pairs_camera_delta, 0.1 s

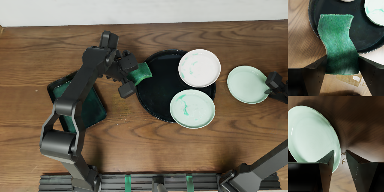R 544 -8 813, -28 14 95, 78 61 14, 23. L -59 -72 761, 41 16 90, 38 87 -32, 53. Camera 798, -2 -35 -94

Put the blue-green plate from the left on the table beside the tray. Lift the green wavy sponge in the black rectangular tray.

R: position x=+2 y=-2 z=-6 rotation rx=+0.0 ry=+0.0 rz=-0.3 grip=-1 | L: position x=+0 y=+0 z=+0 grip=-39
